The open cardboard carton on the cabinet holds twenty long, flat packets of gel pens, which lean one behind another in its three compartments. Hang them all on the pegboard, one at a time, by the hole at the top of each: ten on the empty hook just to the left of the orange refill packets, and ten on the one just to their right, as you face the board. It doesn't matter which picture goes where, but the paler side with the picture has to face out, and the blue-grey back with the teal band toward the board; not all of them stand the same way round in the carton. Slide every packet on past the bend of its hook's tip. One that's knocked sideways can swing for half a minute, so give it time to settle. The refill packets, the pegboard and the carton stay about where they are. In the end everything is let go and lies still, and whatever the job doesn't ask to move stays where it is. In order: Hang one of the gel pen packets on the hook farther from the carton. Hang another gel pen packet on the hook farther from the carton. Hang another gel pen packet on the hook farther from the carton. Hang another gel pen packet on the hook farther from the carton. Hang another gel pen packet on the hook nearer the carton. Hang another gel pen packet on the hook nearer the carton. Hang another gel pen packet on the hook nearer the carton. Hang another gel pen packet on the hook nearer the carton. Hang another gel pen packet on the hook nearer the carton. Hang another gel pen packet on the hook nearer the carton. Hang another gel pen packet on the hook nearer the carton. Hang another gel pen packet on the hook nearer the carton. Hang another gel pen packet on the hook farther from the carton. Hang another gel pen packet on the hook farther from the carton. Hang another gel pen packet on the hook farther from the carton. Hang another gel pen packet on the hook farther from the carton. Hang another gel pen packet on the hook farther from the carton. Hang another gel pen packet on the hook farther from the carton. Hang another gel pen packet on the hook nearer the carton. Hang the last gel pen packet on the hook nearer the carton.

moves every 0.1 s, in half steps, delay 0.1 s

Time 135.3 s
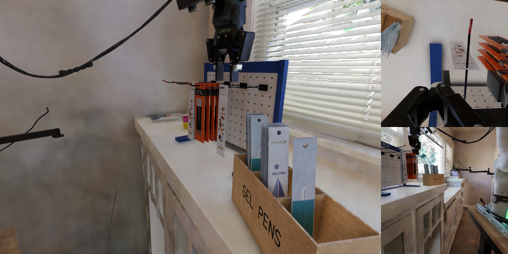C515 R521502380501600500449500586051e416444321

R493486448498548496519
R490500437495556497510
R485506431495558497500
R484506428494560494500
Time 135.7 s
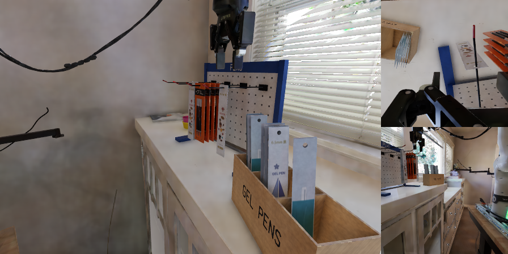C515 R521499373501600500471500596071e413443319

R483506425492560493500
R486506425493562492500
R488506426494562490500
R491508428494560490500
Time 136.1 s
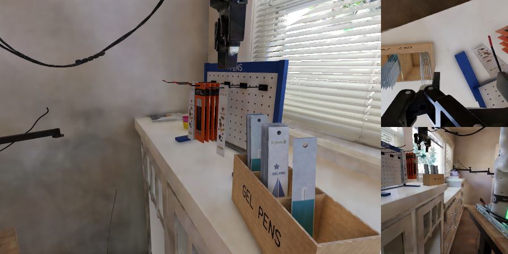C515 R518499363501600498499502600071e409441315

R494510427493560489500
R496510428493560489500
R498512427493560489500
R501512427494560490500
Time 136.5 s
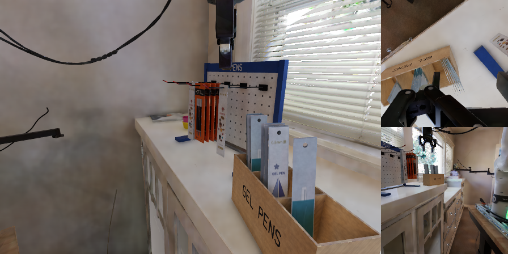C515 R517499353503600495528504596071e404440312

R505512427494560490500
R510514427493560489500
R516516428493560489500
R521518429493560489500
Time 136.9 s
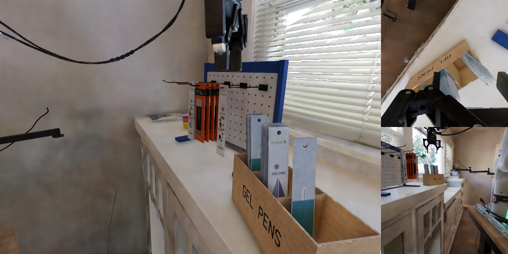C515 R517500343503600493554504584071e401440310

R528522428493560489500
R533524427493560489500
R542528427492560491500
R551532428492560491500
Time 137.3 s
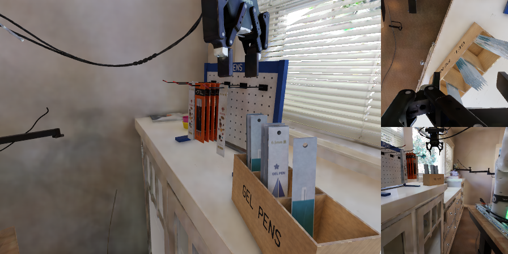C515 R520503332504599490576504565071e402440309

R563536430493560492500
R575542430493560492500
R564532449492544493500
R569530450491544495500
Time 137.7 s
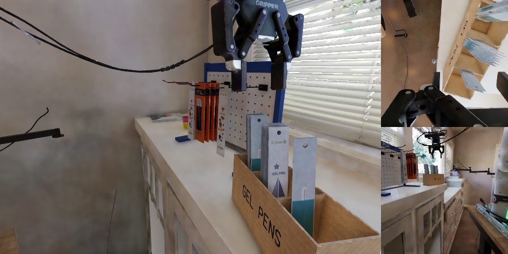C515 R526508322503599489591502542071e406440309

R573530450491546495500
R566522458492538493500
R560534461492530493500
R551542467491524495500
